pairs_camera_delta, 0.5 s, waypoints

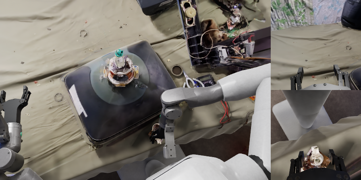R 111 226 922, -7 67 74, -99 2 -11, 59. L -441 4 760, -23 -83 51, 97 -23 7, 72. Camera 1007, 0 -26 -97

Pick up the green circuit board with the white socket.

R: position x=+0 y=+16 z=+26 rotation rx=+5.5 ry=+2.9 rz=-9.9 grip=-27
